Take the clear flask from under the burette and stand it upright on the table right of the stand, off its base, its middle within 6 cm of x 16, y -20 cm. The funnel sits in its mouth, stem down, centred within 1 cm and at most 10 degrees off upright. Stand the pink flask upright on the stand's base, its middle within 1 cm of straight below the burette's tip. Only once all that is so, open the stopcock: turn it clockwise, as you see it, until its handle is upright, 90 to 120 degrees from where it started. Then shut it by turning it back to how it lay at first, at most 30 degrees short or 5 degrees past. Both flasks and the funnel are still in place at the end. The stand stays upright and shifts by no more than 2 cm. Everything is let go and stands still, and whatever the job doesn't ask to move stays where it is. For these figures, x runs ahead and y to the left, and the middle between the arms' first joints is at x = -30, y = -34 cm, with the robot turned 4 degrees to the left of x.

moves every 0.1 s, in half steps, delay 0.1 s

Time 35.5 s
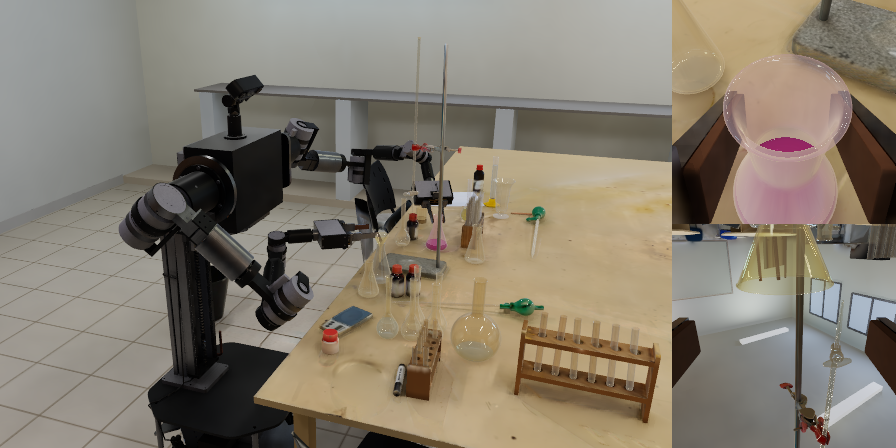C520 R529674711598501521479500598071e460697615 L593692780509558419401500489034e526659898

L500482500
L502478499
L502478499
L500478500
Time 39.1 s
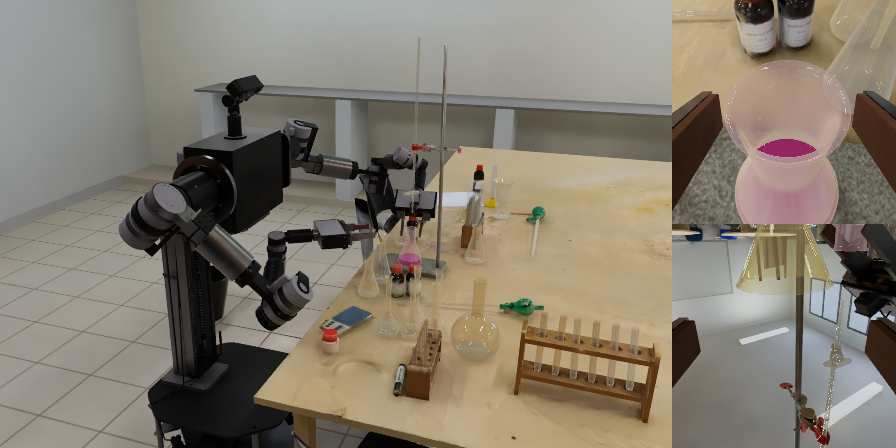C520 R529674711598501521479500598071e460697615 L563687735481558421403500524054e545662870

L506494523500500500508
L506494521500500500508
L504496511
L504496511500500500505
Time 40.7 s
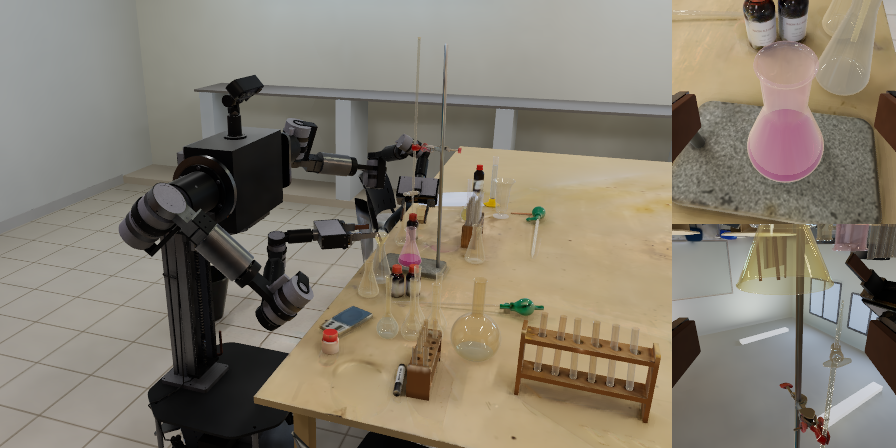C520 R529674711598501521479500598071e460697615 L565679747480558421403500524073e543659877

R500500500497500499500e501500502
R503500501495500498500e501500504
R504498505491500499500e500500506
R505494507487500498500e501500508
R507492508482498496500e502500506
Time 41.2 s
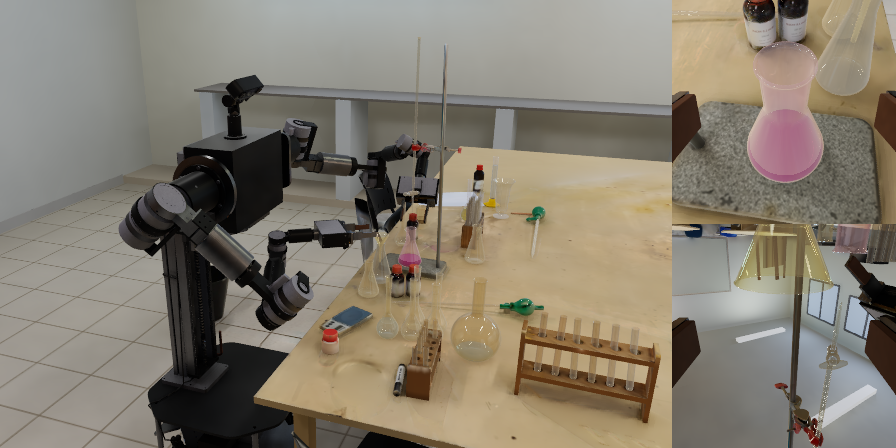C520 R530673712598501521479506598071e460697616 L565679747480558421403500524073e543659877

R510492509477498496500e502500506
R512492510475498494500e501500508
R511490513472496493500e501500508
R513488512468498495500e502498510
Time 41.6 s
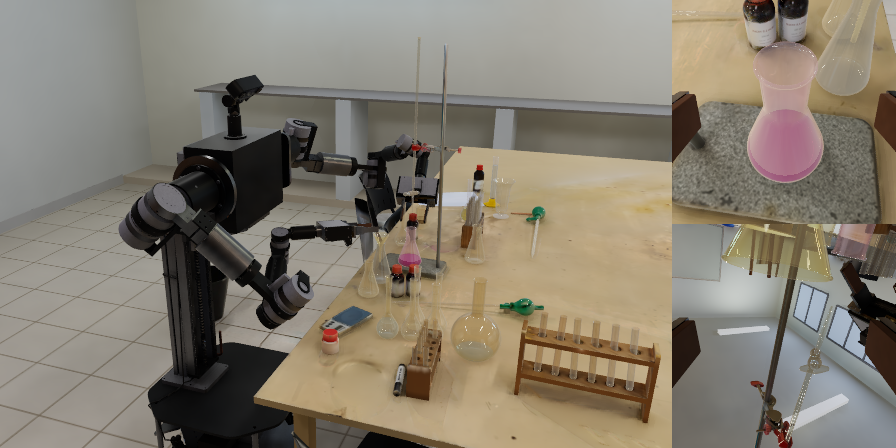C520 R532671715597501523478529593071e460696618 L565679747480558421403500524073e543659877

R514488514466498493500e502498512
R514486516465496491500e502498510
R516484515464496490500e502498510
R516484515462496490500e502498510
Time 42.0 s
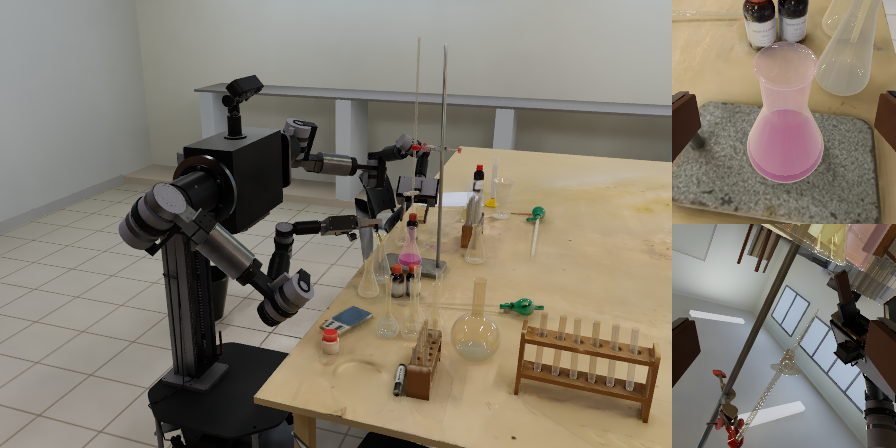C520 R535668718597501525478552583071e460696620 L565679747480558421403500524073e543659877

R516484515461496491500e502498512
R517482517460494489500e500498513
R516482515459494487500e500500513
R516482514461496486500e500498513
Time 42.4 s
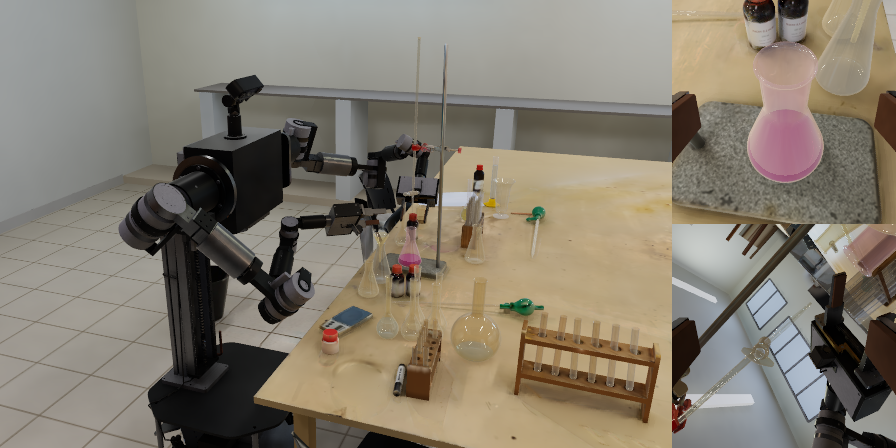C520 R539665722596502528480577561071e461696623 L565679747480558421403500524073e543659877

R516480515462496488500e503496514
R516480515459496487500e503496514
R516480515461494486500e500498513
R516480514463494486500e500498513
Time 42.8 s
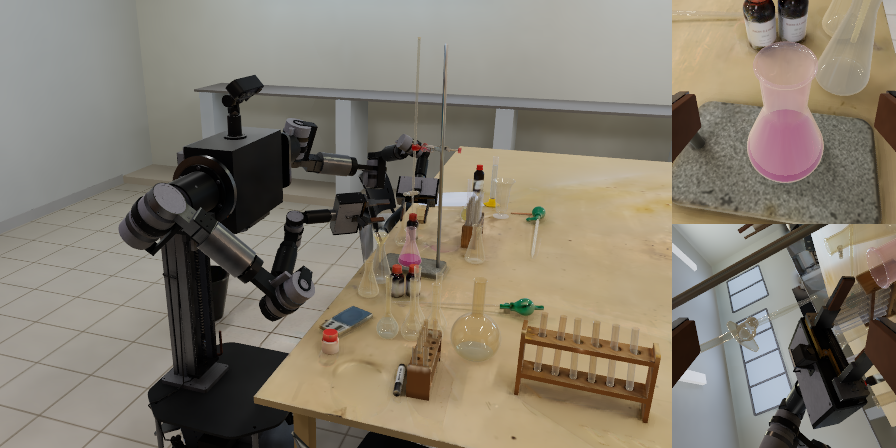C520 R542660725595502532487593534071e461695626 L565679747480558421403500524073e543659877

R515480512463496486500e500498513
R515482512465496487500e503496514
R512482510468496488500e502496512
R512482509470496488500e502498512
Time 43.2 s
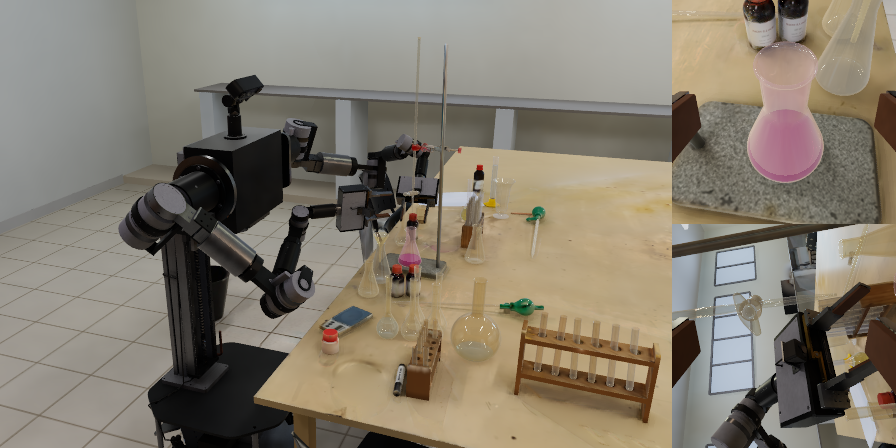C520 R545656728594501535496600508071e461695629 L565679747480558421403500524073e543659877

R512484510472496487500e502498510
R512486509474498488500e502498510
R509486507477498489500e502498510
R508488505480498490500e501498508
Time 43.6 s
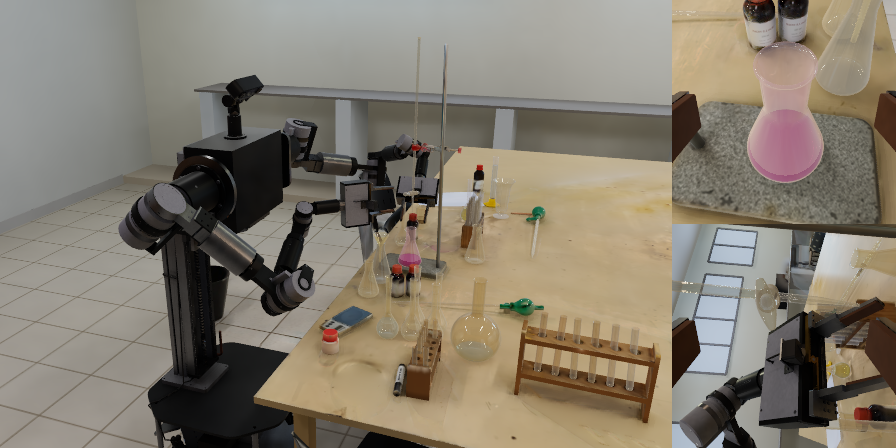C520 R547653730593500537505599488071e461694631 L565679747480558421403500524073e543659877

R506490504483498493500e500498506
R506494504485498495500e500498506
R503494503490500495500e501500504
R503496501495500498500e501500502
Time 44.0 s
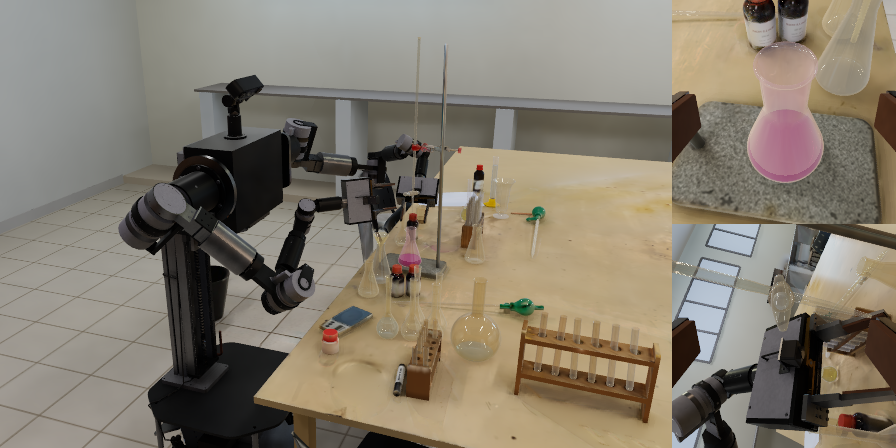C520 R548651731593500538509597478071e461694632 L565679747480558421403500524073e543659877

Re500500500
hold
hold
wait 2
R507500502499500498487
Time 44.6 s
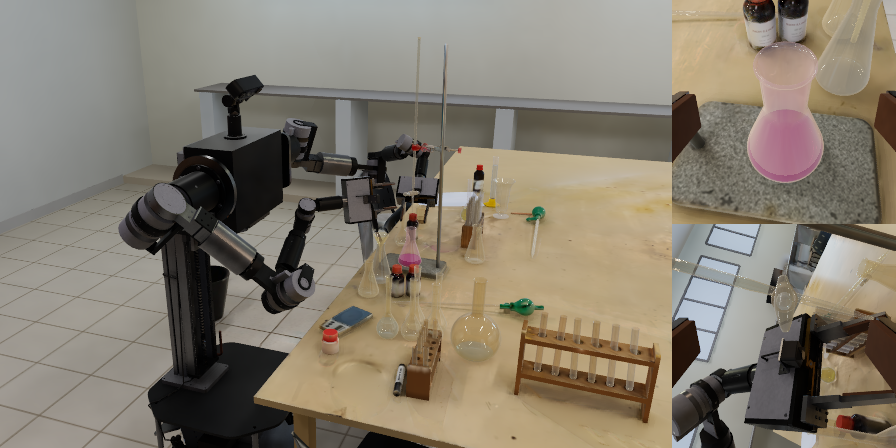C520 R548651731592500538510597477071e462694632 L565679747480558421403500524073e543659877

R517500505499500498487
R516500503500500500495
R512500504500500500482
R512500504500500500482
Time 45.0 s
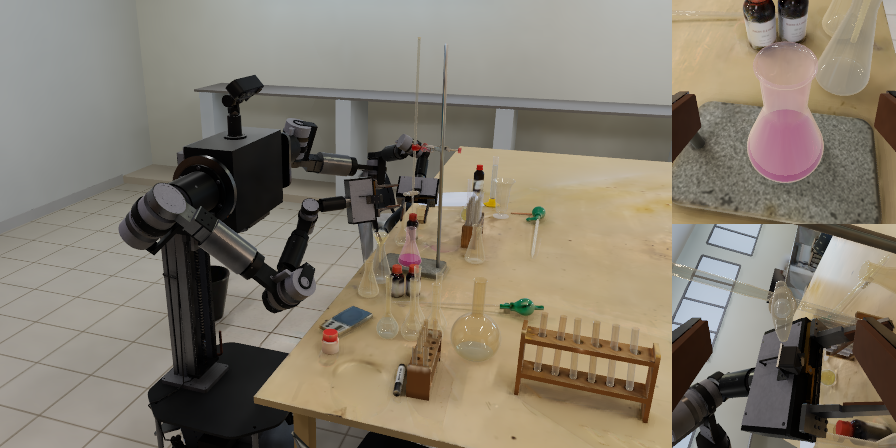C520 R552651732592499538510597476049e462693632 L565679747480558421403500524073e543659877

R511500502501500502493e513484495
R511500502e513484495
R510498503499500498486
R510500503500500500486
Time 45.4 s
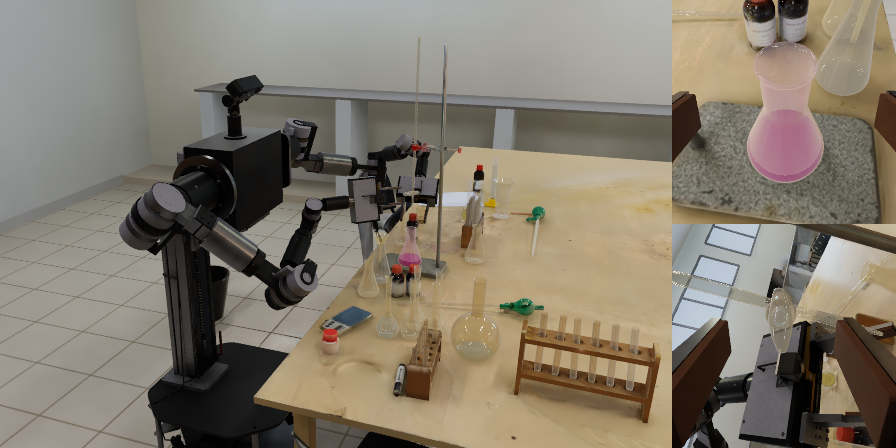C520 R554651732592500538510597477036e464691632 L565679747480558421403500524073e543659877

R510500503500500500494
R507498502
R505500502
R505500502
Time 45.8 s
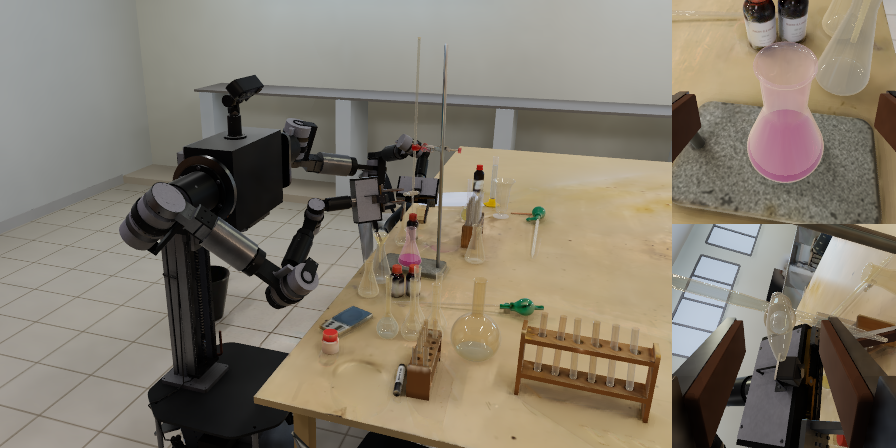C520 R556651733592500538510597476031e465690632 L565679747480558421403500524073e543659877

R504498501e509488495
R504498501500500500491e511486494
R505500502500500500492
R505500502
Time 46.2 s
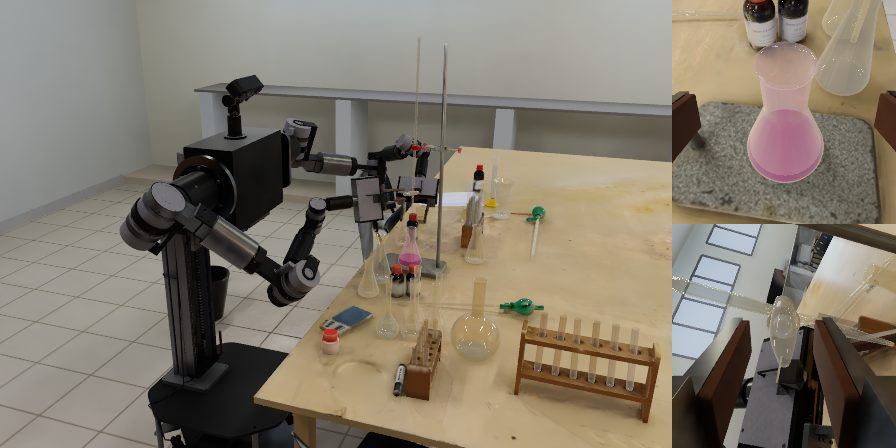C520 R557651733592500538510597476025e466688632 L565679747480558421403500524073e543659877

R504500501
R504500501
R505500502
R503498503
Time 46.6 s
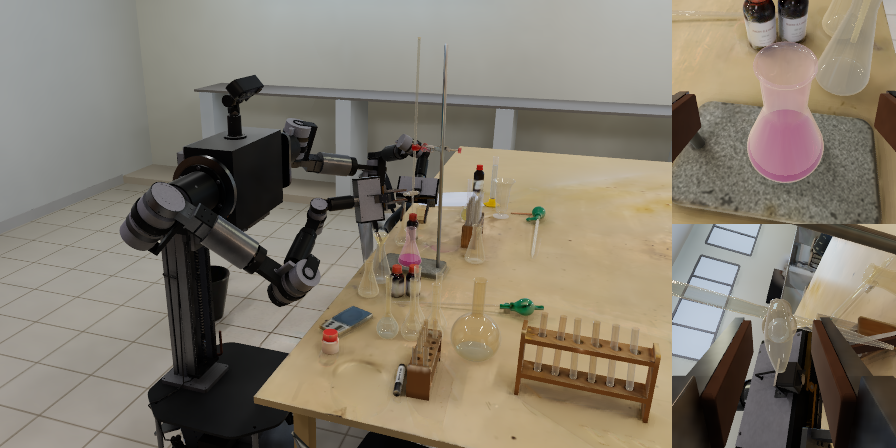C520 R558651734592500538510597476025e466688632 L565679747480558421403500524073e543659877

R503498501
R504500501
R505500502e509488497
R503500503e509488497
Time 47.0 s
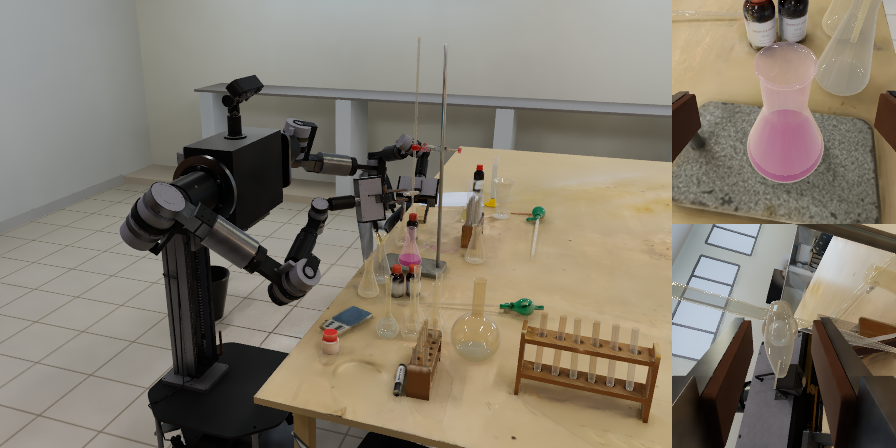C520 R558651734592499538510597477025e466687633 L565679747480558421403500524073e543659877

R503500501500500500484
R500500500500500500484
R500500500500500500495
hold
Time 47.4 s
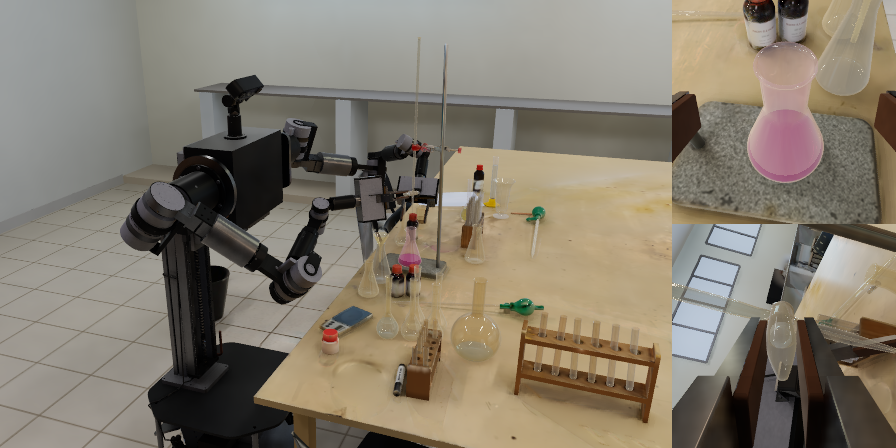C520 R559651734592499538510597477012e466688633 L565679747480558421403500524073e543659877

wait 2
R500500500533500514500
R500500500565500527505
R499502498570500530500
R499504498570500530500
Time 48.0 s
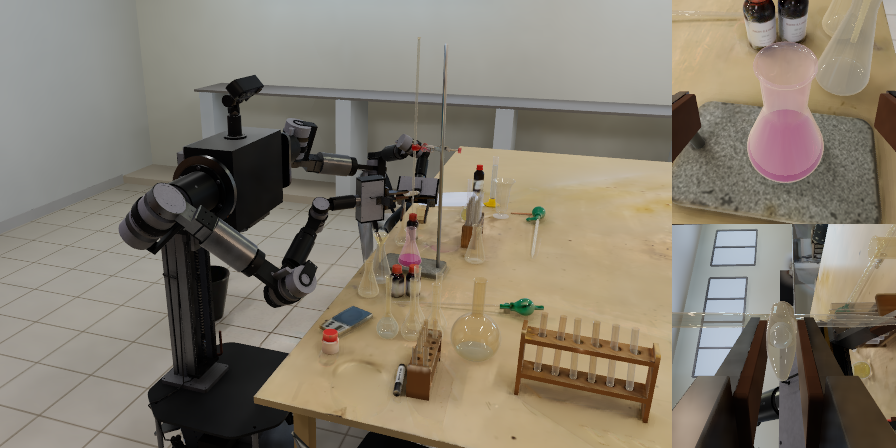C520 R559651734592500538494599515012e460693639 L565679747480558421403500524073e543659877

R500502500571502532500e464528541
R500502500571502532500e472518534
R500500500570500528500
R500500500570500530500
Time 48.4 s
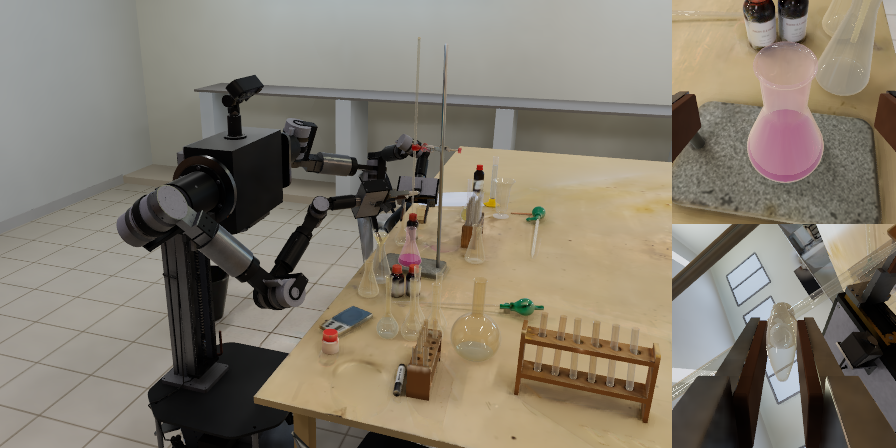C520 R559651734593500538473571565012e453699647 L565679747480558421403500524073e543659877

R500502500570500530500e502498495
R500500500570500528500
R500500500570500528500
R500500500570500530500e506498494
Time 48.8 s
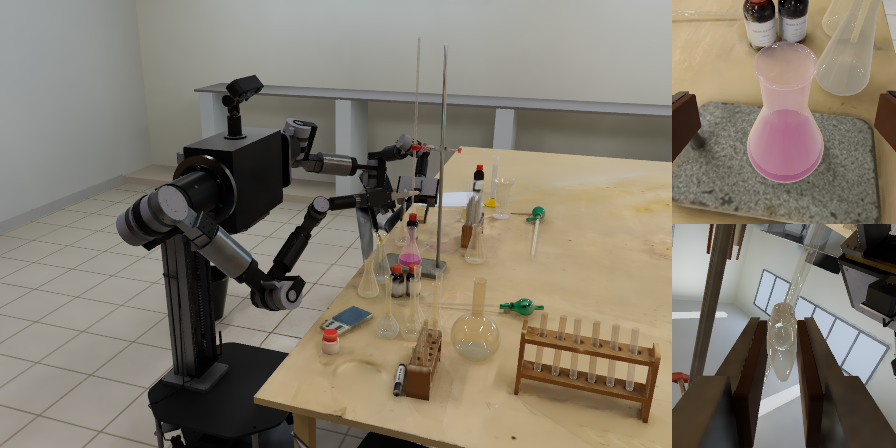C520 R559651734593500538463517591012e451700649 L565679747480558421403500524073e543659877

R499500498538500516500e509496490
R499498498
hold
hold
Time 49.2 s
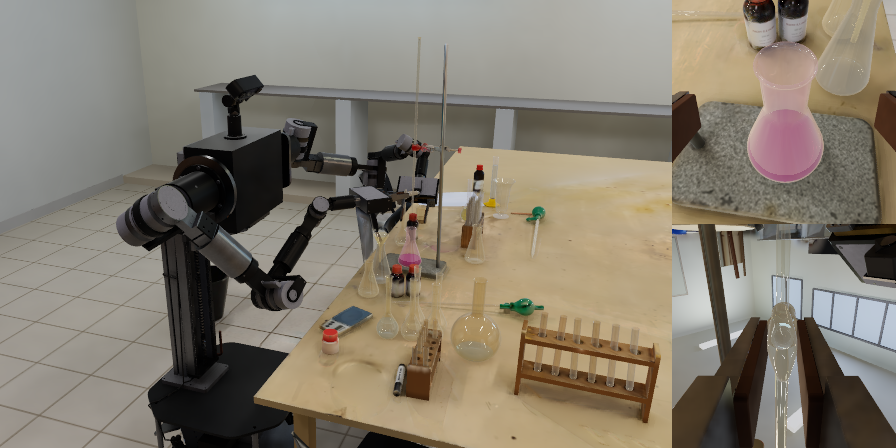C520 R559651734592501538462499592012e454699646 L565679747480558421403500524073e543659877

R500500500470500488500
R500500500440500475500
R502496499434500471500
R502496499432500471500e562440437
R500498500432500471500e560434442
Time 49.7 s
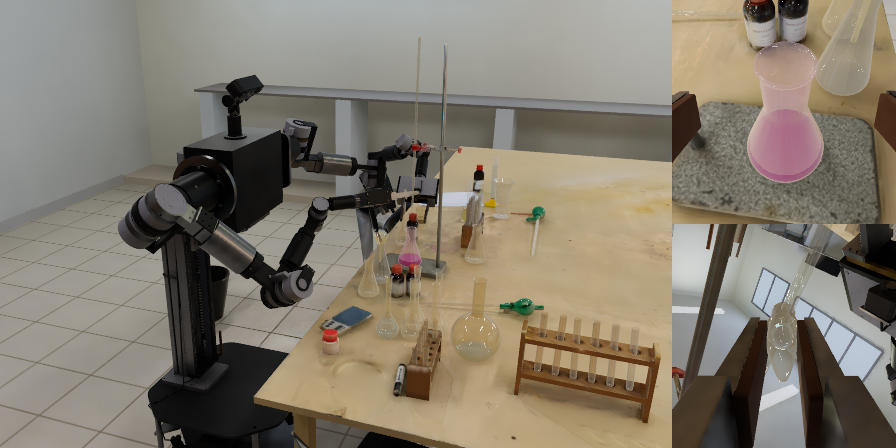C520 R559651734593501538467551580012e463691637 L565679747480558421403500524073e543659877

R500496500434500471500
R500498500435500473500
R500498500433500473500
R500496500432500471500
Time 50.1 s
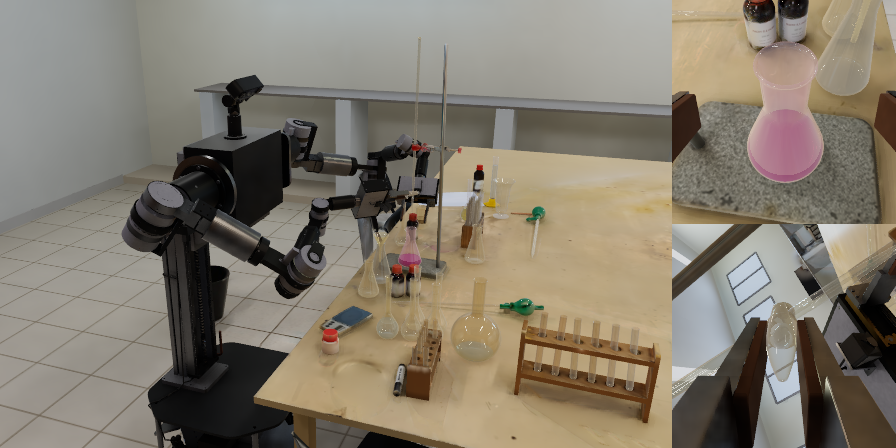C520 R559651734593500537483589542012e473677628 L565679747480558421403500524073e543659877

R501498502434498471500e523454481
R500498500435498473500e517464488
R500500500435500473500
R500498500465500485500
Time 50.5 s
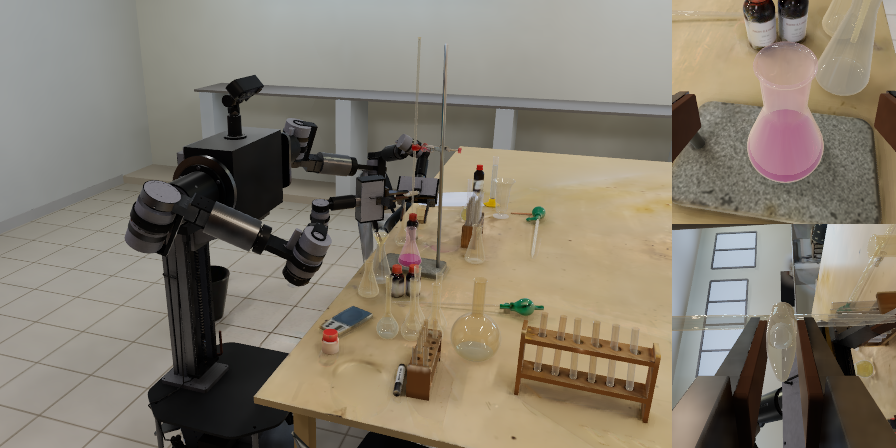C520 R559651734593499538504600491012e478668624 L565679747480558421403500524073e543659877

R500496500492500496500e500500500
Re497510503
hold
hold
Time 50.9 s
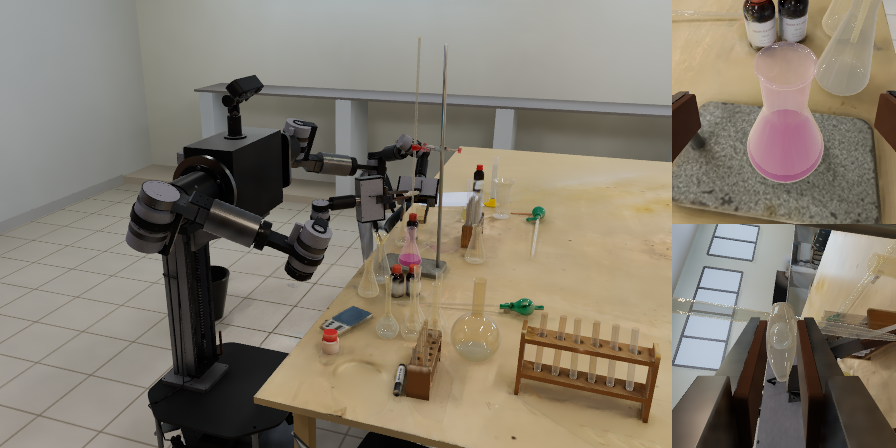C520 R559651734593500538506599487012e479665623 L565679747480558421403500524073e543659877

R500500500500500500519
R500500500500500500519
R500500500500500500506
hold
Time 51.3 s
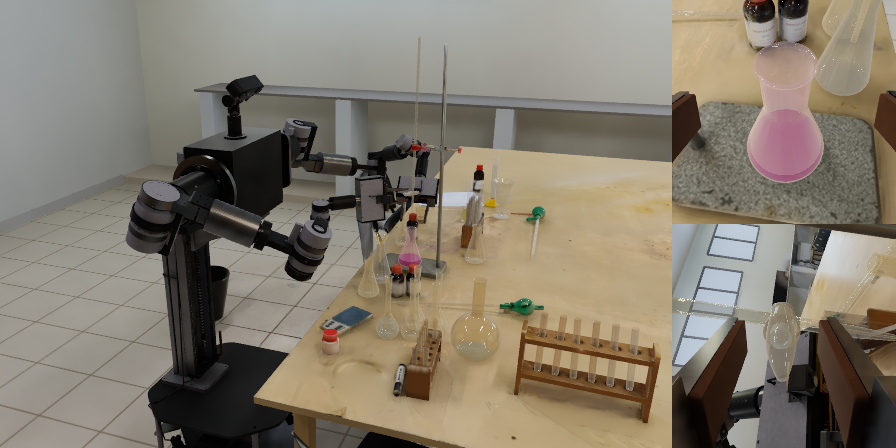C520 R559651734593500538506599487030e479665623 L565679747480558421403500524073e543659877

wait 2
R492500496500500500507
R483500493500500500507
R482502492500500500508e487534498
R482502492500500500506e483542500
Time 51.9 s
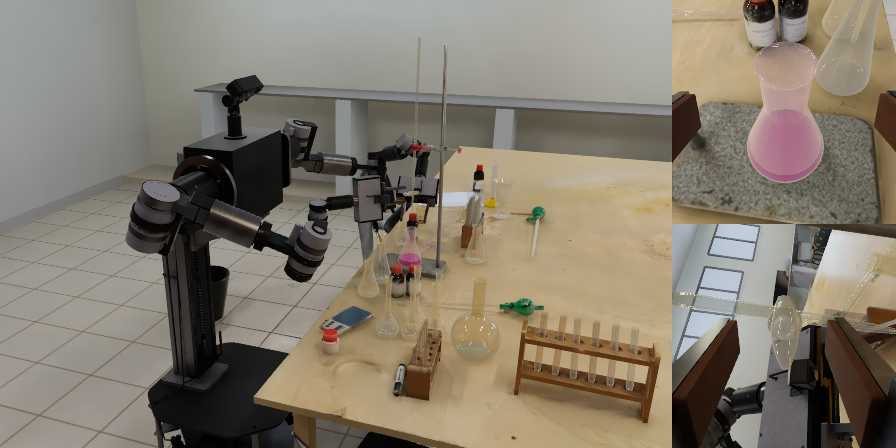C520 R556651733592499538506599487041e478666622 L565679747480558421403500524073e543659877

R490502495
R492498496501500502507
R487498494500500500507
R487498494e486532503
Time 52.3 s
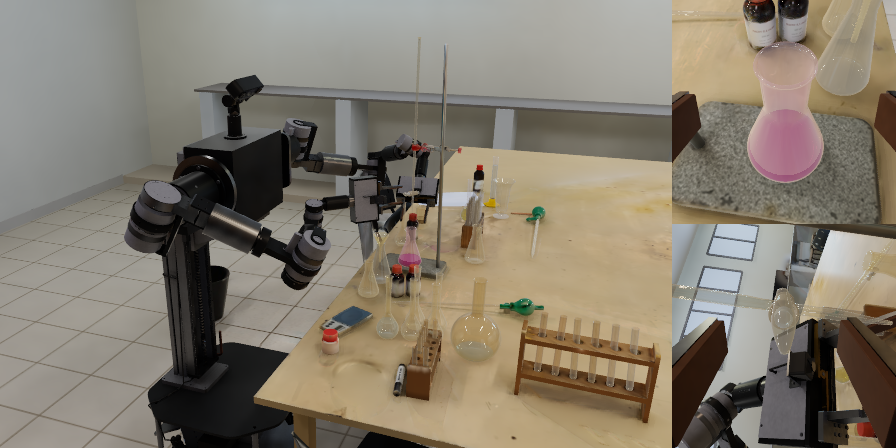C520 R553650732592499538506599488049e476671622 L565679747480558421403500524073e543659877

R487494494500500500510e484534508
R487490494501500502510
R490484495500500500510
R490482495500500500508
